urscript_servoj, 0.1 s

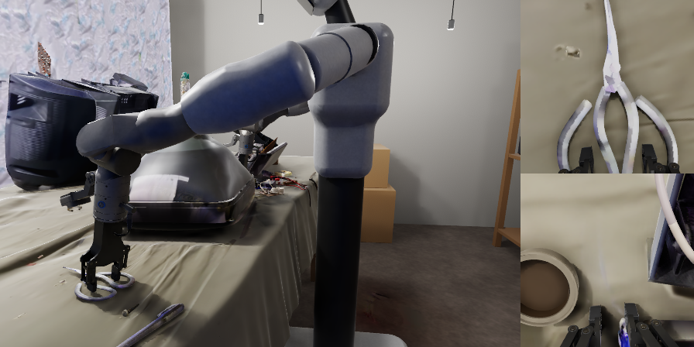R joints 19 68 -44 -101 122 47 -54, 354 -363 6, 14 -2 -99, -15 -99 0, 20. L joints -62 61 82 -69 -57 53 -24, 478 430 16, 22 -7 -97, -41 -91 -3, 43. Camera 102 1006 359, 12 -97 -21, -99 -12 0
servoj([0.3394, 1.1786, -0.7732, -1.7554, 2.1324, 0.8240, -0.9492]) # right
rq_move(183) # right
servoj([-1.0798, 1.0575, 1.4342, -1.1987, -0.9907, 0.9276, -0.4186]) # left
rq_move(103) # left

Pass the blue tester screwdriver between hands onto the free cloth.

servoj([0.3413, 1.1742, -0.7743, -1.7632, 2.1384, 0.8188, -0.9628]) # right
rq_move(187) # right
rq_move(101) # left
